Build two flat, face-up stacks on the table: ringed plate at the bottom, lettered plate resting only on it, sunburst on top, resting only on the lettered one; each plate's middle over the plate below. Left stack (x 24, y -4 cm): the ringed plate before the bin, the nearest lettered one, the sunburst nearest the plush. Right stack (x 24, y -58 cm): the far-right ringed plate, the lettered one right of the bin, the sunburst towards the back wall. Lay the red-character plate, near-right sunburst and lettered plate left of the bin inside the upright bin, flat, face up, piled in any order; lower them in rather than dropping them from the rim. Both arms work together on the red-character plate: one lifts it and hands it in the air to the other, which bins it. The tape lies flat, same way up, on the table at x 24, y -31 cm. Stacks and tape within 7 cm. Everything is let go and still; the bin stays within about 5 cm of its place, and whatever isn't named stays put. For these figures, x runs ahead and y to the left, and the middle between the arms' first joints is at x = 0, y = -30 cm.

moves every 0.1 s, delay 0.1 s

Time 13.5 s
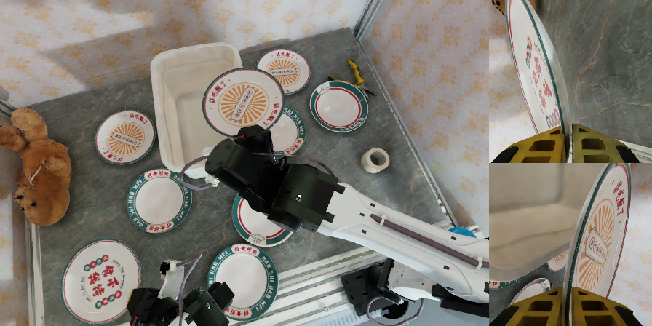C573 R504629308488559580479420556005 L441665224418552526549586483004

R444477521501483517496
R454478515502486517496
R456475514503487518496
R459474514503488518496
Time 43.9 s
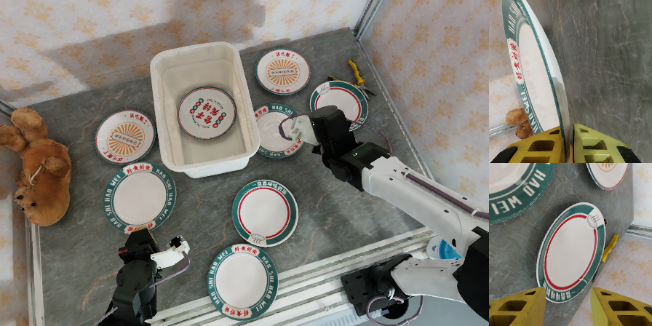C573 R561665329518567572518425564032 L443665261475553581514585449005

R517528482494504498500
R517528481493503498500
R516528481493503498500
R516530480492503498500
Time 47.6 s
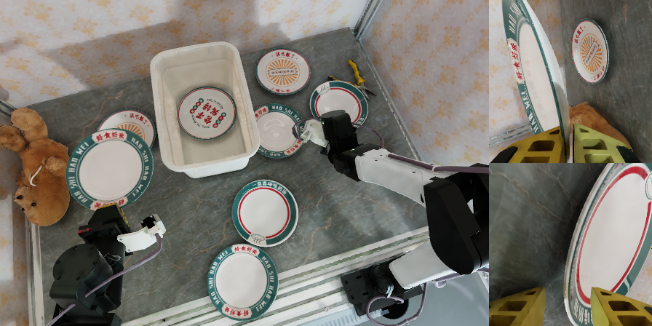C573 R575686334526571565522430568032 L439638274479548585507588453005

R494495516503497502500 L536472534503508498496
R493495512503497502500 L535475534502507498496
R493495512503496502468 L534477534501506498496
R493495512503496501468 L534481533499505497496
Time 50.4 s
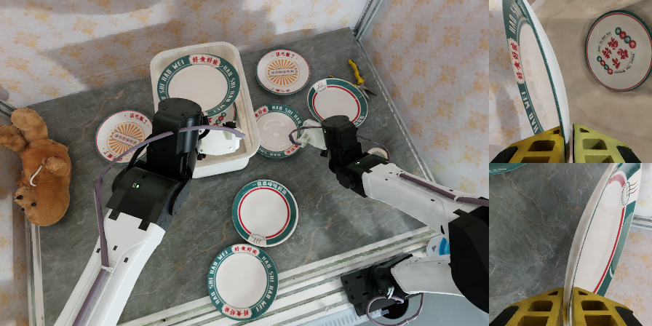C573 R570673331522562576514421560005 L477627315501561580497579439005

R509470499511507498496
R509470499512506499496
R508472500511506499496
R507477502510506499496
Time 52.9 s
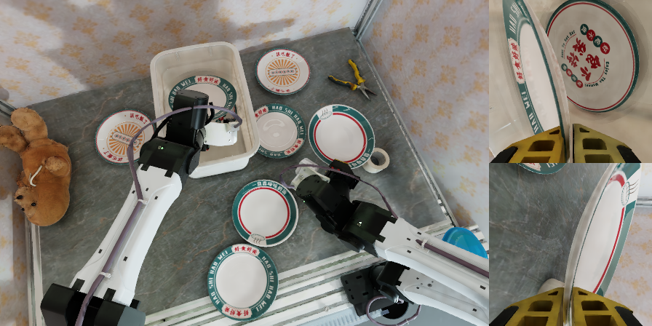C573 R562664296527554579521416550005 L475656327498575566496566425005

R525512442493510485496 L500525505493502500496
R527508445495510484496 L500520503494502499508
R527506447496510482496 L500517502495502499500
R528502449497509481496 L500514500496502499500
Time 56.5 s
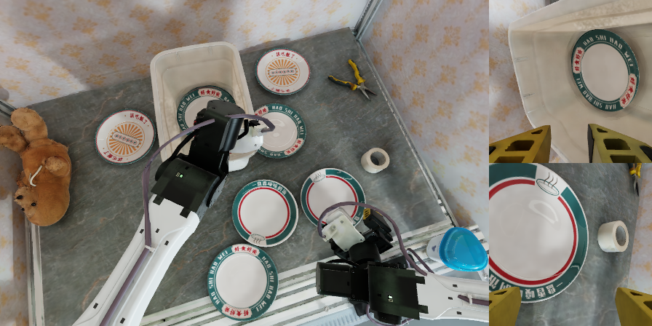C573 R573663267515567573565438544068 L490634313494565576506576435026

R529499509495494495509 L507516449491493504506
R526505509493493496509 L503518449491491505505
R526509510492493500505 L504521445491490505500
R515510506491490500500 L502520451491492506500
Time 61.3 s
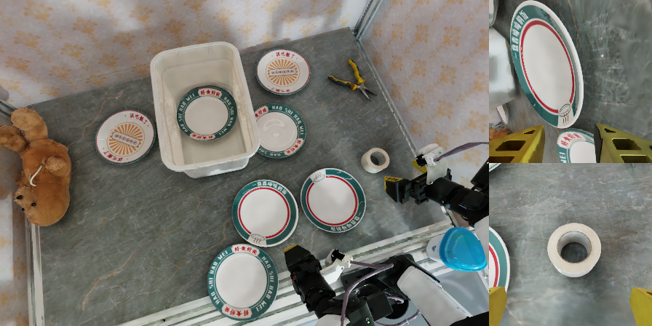C573 R604667296467571562589503545088 L531673246466568564530573439034

L498502500
hold
hold
hold
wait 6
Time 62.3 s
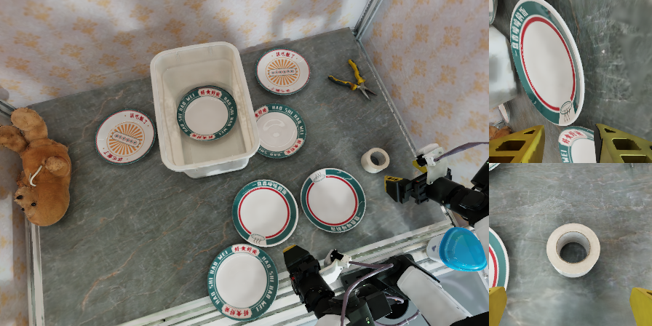C573 R605667296467571562589502545088 L530673246465568564530573439034

hold
hold
hold
R498508505 L500507506
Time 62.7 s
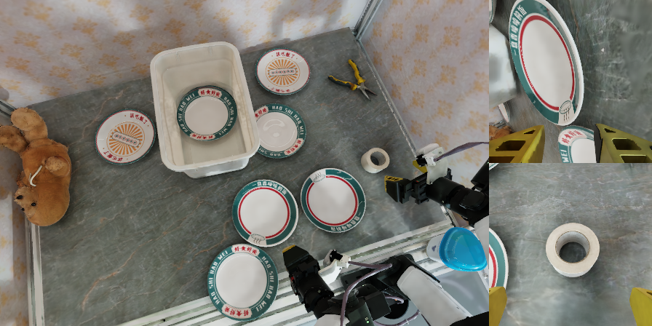C573 R605667296467571562589502545088 L530673246465568564530573439034

R496517512 L499515511
R495526517 L497521515
R492532519 L497523520
R493529520 L496521524
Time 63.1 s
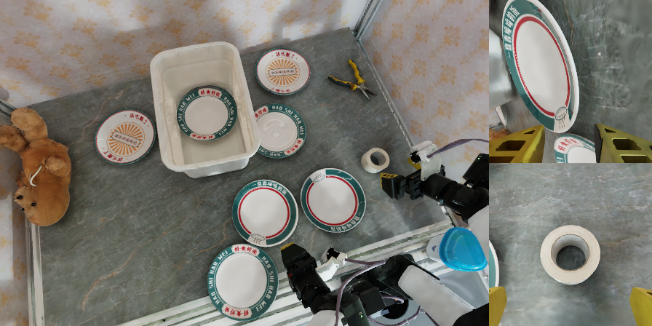C573 R603673300466572560589504545088 L529678249465569564530573438034

R495524522 L496518525
R496520521503501498500 L496513525
R496518520503502498500 L496510525
R496517517502502498500 L499505518
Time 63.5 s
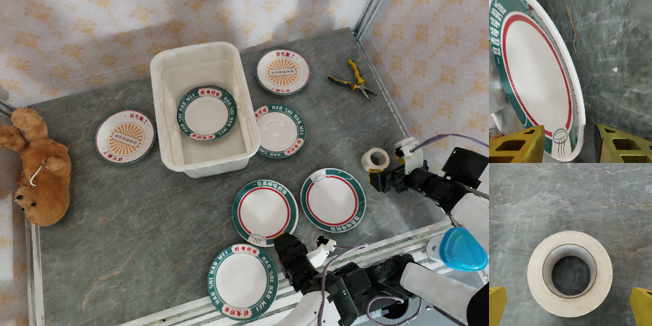C573 R601681306466572560589504546088 L525683255464569563530572438034

R495516516 L501502511502502499500
R497511510 L504499506502502499465
R498507505 L503498504502502499465
R499503501 L503496504502501499485
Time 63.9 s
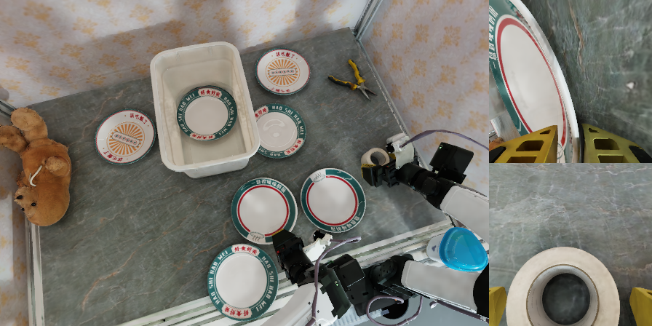C573 R600684310467572561589502545088 L525685257465569563529572438011

R499503499 L503498502501501498494
R497504497 L503498501500500498494
R497505496 L503499501500500498494
R497504497499499500460 L503499500
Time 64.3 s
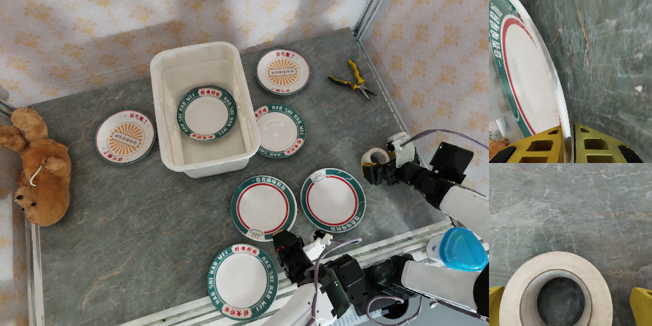C573 R600684311468572562590501544088 L525684258465567565528574439006

R498503498499499500460 L503499500
R499501499500499500460 L502499500
R500501500500499500460 L502499500
R500501500500499500460 L502499500
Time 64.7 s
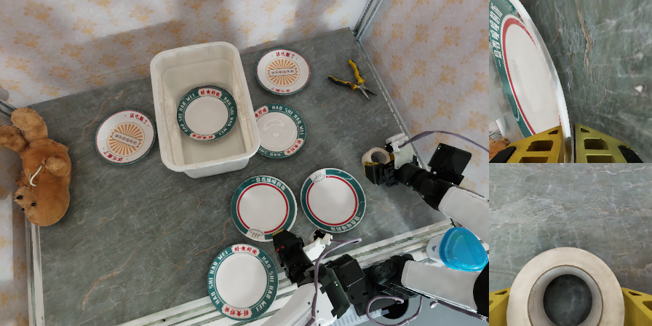C573 R599685310468572562590502544067 L525684258465567565528574439006

R500501500500500500460 L502499500
R499501499 L501491500503500500494
L500484500506500502494
R498491499 L493468498511500504495
R497482499 L486453498515500506495
R489467496 L477441495516500506495
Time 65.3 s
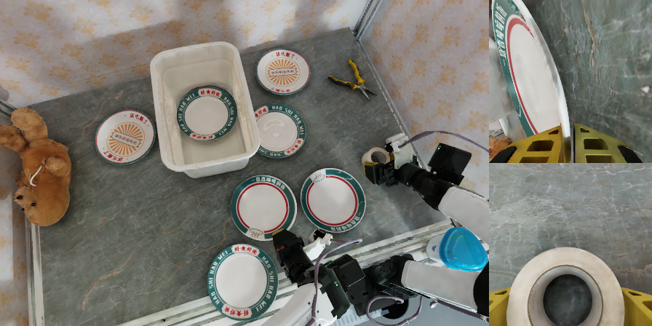C573 R599685310468572561590502544067 L525682258464565567528576442005

R483452496 L468432493516500507496
R484451499 L471440496516500508496
R490461500 L479450502516500507496
R494476497498503502490 L487463504514500507496
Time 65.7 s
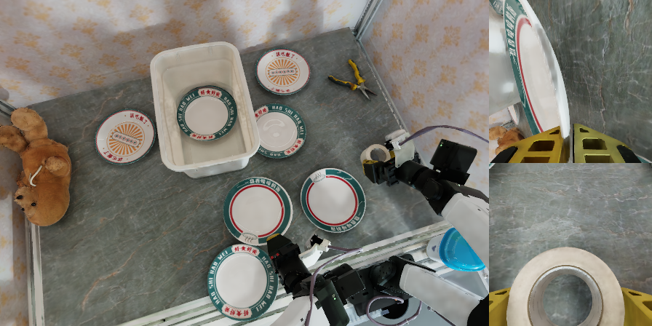C573 R594673309467571563588499547067 L520672256464562569528578444005

R496484496497503502490 L489471503512500507496
R496481499 L489472503512501507496
R497477502 L491472503512501506496
R498474504503502499490 L492473504512501506496
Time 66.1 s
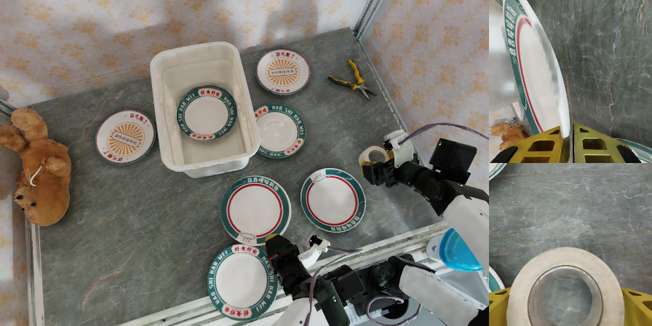C573 R592673307467573559589504546067 L519671255462560570526580446005

R498474504503502499490 L492475505510501505496
R500477504503502499490 L494480506509501504496
R501480504503502500490 L496486506507501503496
R502482504503502500490 L498492505505500502496
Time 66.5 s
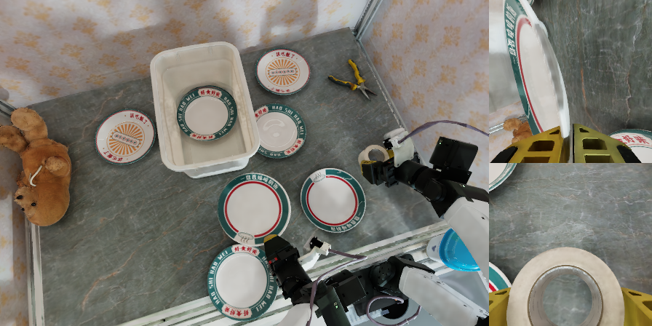C573 R591671307467574559589503546067 L517666256461554574524584451005

R502482504503501500490 L499498503503500502496
R502482505503501499490
R502482505504501499490 L500502501
R502484505504501499490 L501503500
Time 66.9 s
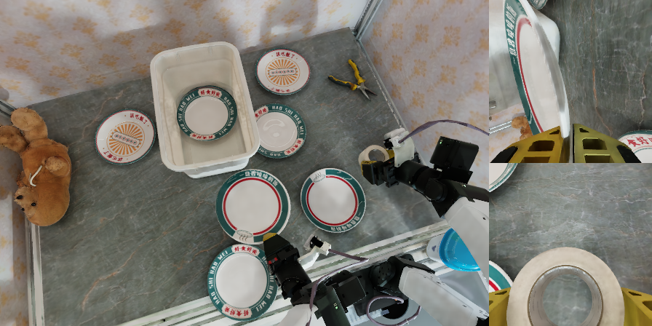C573 R591669307467573560589503545067 L517664256460551576522586454005

R501490503 L501504500
R501497501 L501504500
L501503500
L501503500
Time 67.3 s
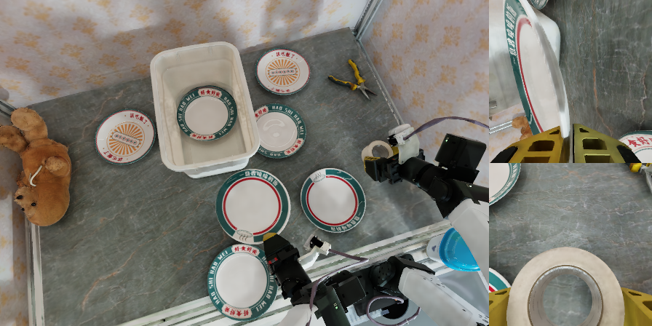C573 R591666308468572562589502545067 L517664256460551576522586454005

L501503500
L501503500
L501503500
L501503500
L501503500
L501503500
L501503500
L501503500
L501503500
L501503500
L501502500
hold
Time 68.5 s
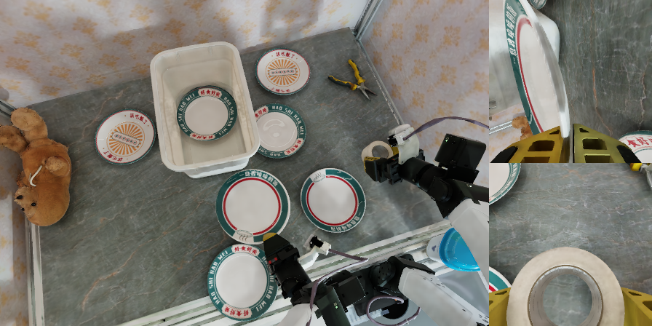C573 R591666308468572562589502545067 L517665256460551576521586453005

hold
hold
R489501495
R478502491500501500490
R466503484
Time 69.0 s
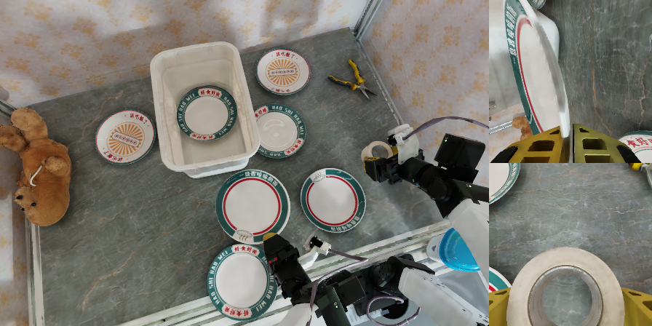C573 R589666308468572561589501545067 L517665256460551576521586453005

R461506479
R462508477500505501490
R477508485500506501490
R479507486500507500490 L493501497499499500496
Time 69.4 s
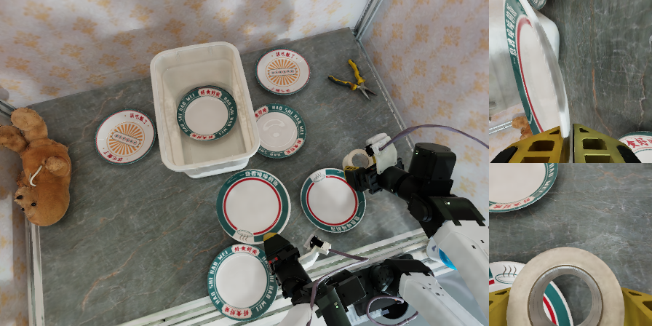C573 R574666300465572560587502549067 L517665256460551576522586453005

R477507487500507500490 L486502494499498500496
R469508483501506500490 L479502491499497500496
R478507487501506500490 L479501492499497500496
R481507488502508500490 L471498488498496499496
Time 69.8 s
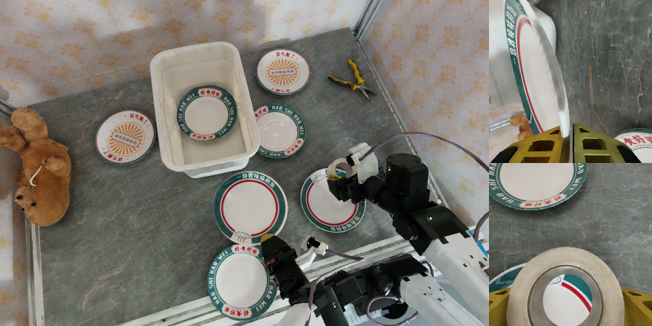C573 R563668294465573558587502550067 L514668255458552574521585453005

R478506489502509500490 L464493486499495498496
R470506485502508500490 L455491483498494498496
R481505491503508500490 L464489487499495497496
R483505493503510500490 L463490487499494497496
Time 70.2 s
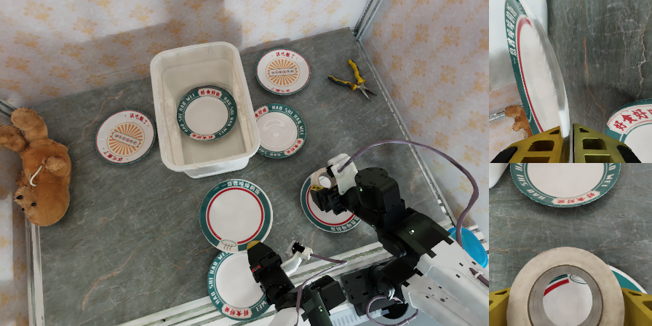C573 R554668289465574558586502550067 L506669251455553572523585452005

R480507493503510500490 L458493486499493498496
R470507489502508500490 L449496484498492499496
R479503495503508501490 L458495487498494499496
R479497499505510502490 L458495489498493499496
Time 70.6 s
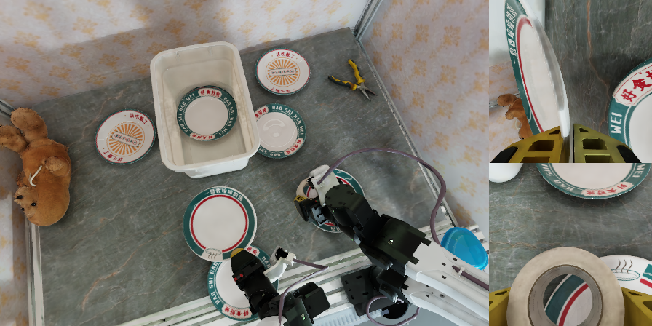C573 R545672283468576556587500550067 L497668247452555569528584453005

R473492500506509503490 L455496489498493499496
R463491496506508504490 L447498487497493500496
R472492499506507504490 L457498490497494499496
R474493499506508504490 L460499490498494498496
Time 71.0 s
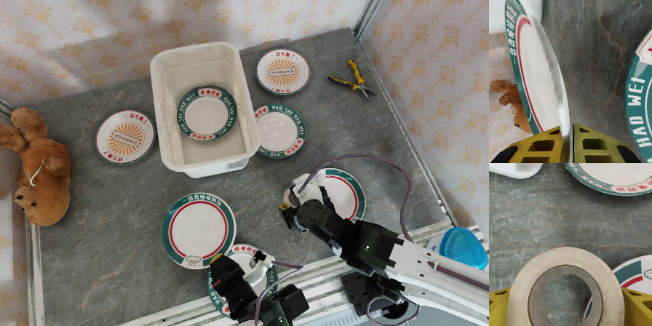C573 R536673279469576557588499548067 L485668244448556565530583453005

R472495498506508503490 L460501489498495498496
R463496494505507503490 L451503487498494499496
R472495497505506503490 L460502489498495499496
R474496498505507503490 L462504490498496499496
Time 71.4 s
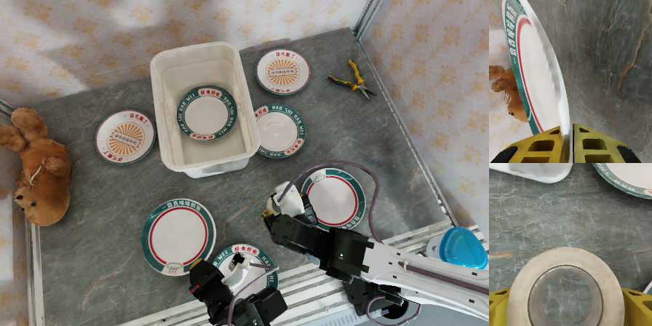C573 R523674274469575558588499547067 L472668240445557560534582454005

R473498496505507502490 L461506489498496499496
R465501492505506501490 L452508486498496499496
R475500495504505501490 L462506488497497500496
R478503495504506501490 L466509489497497500496
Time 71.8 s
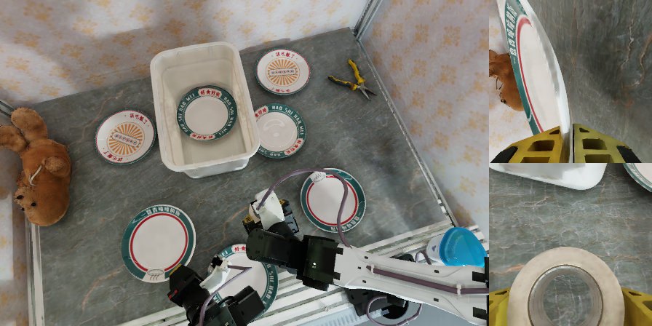C573 R511674270468574559589501546067 L461670237443558557538581456005

R478506495504506500490 L467514490497497500496
R477507493504505499490 L466515489497497500496
R485513495504505498490 L473520490497497500496
R495517499504505498490 L484524493497498500496
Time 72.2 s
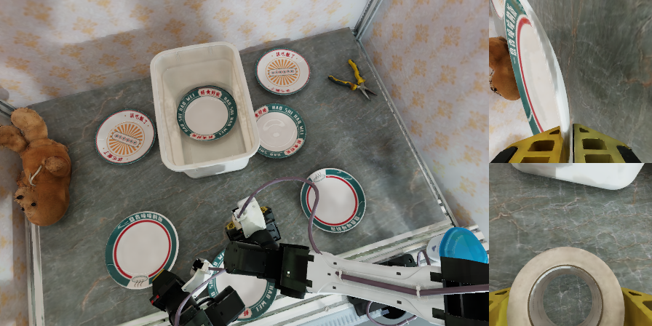C573 R502677267468574560589503545067 L452673234440559554541580457005

R502522503504505497490 L491527496
R503522504504504498490 L492528496
R503512504505503500490 L494521496
R504506504505503500490 L494514496
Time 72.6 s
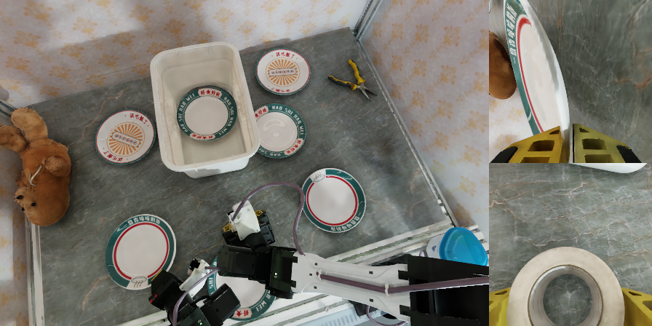C573 R501683267471574560590501543067 L451679234440560553542580457005

R506503503505502500490 L494508496498501500514
R509504503504502498490 L492507495
R510505502504502498490 L491506494497501502500
R511506502504502497490 L491507494497500502490
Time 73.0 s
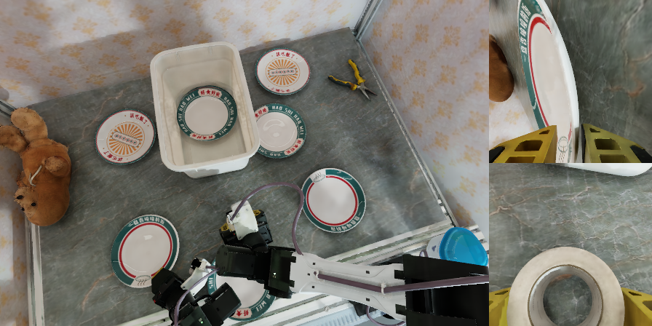C573 R500682267469573561591503542067 L452680234441560553542580457017

R510505502503502497490 L493505495498500501490
R507503502502502498490 L496503497499500500495
R504502501 L499502498
R503503500
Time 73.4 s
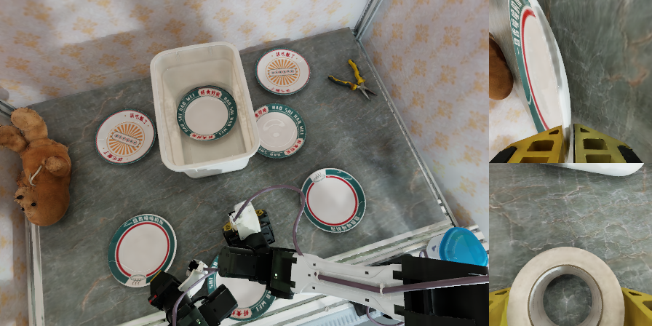C573 R502683268472572564591500541067 L450681233439560552540580455005

R502503500
R500502500500500499521 L502500499500500499513
R500500500500499500521 L502499498499500499513
R502494494500499500522 L506497493499500500516
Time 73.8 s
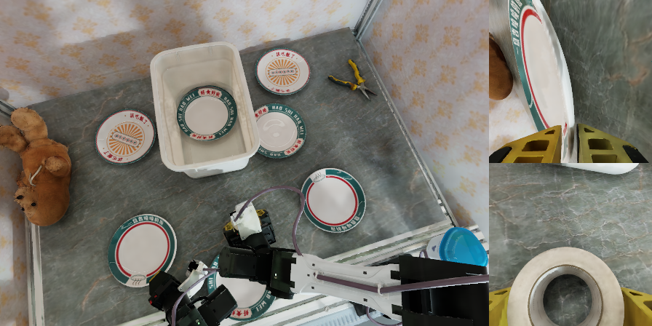C573 R503684268473572564592499540086 L450681233440560553540580455017

R504488489 L509495488499499500509
R507479481 L513490481498499501509
R512471477 L515486477497497502500
R515468483501497496494 L520483473496499502500
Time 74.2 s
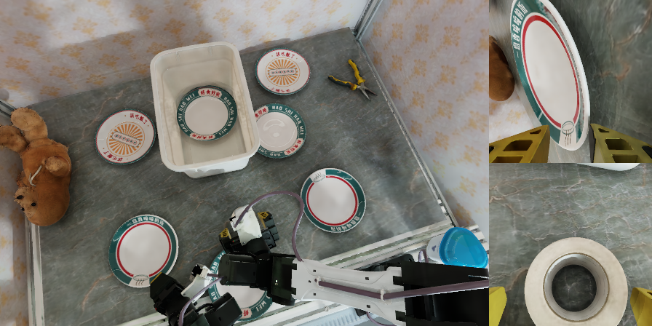C573 R503681263471571564591499542089 L455679231442560556540580456029

R516471490503493491494 L523481470495501501500
R514480498503494491500 L513485476495500502500
R514483502504491489491 L515490476495499503500
R514482505504489489491 L519494475495500504500
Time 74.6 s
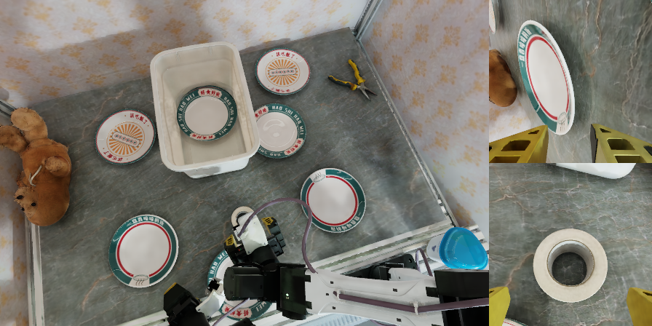C573 R506676260471571564589495546082 L463675226448561559540579453029

R517480507505487488495 L531496472496503503500
R516484506504489489500 L524497478496501502500
R519488509504489488492 L522498478496500503505
R521490513504488486492 L523498477496501504505
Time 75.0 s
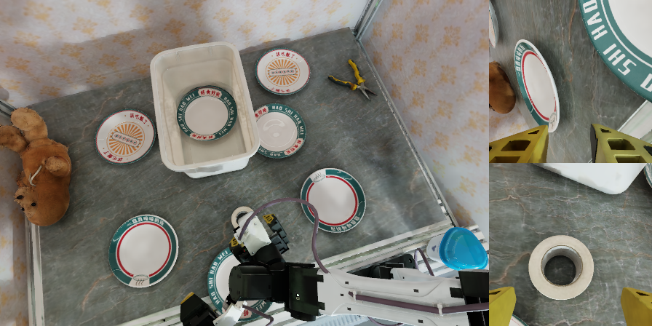C573 R508672262469570565582485555072 L474674221453563562538578450031

R525489515504487486495 L531498474496504504500
R519488511503489489500 L523499478497502504500
R517490510502487489492 L522499479497502504500
R516492511502486488492 L523499478496503505500
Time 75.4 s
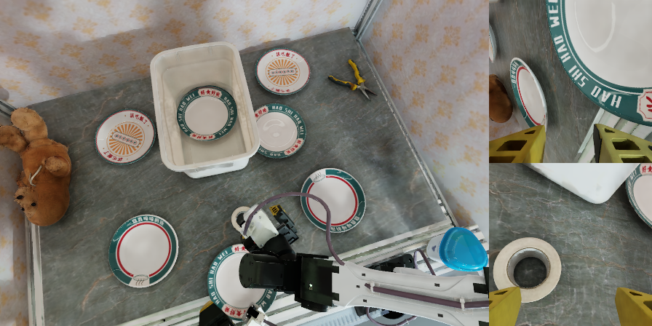C573 R514669267471569567576474560064 L486673216460565565536576446033

R519493514502485487500 L531499475496505504500
R513493510501487491500 L523500478497503504500
R510493510501486492493 L522501479497504505500
R509494511501485492493 L523502478497504506500
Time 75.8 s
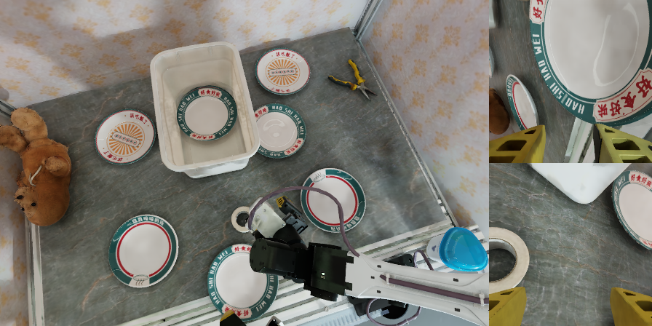C573 R520668272474570567566462565057 L497673211467567567534575443033

R510494514502484491500 L530502475497506506500
R505492510502486494500 L523502479497505506500
R505493512503483492494 L522503479497505507500
R507495516503480491494 L523503479497506508500
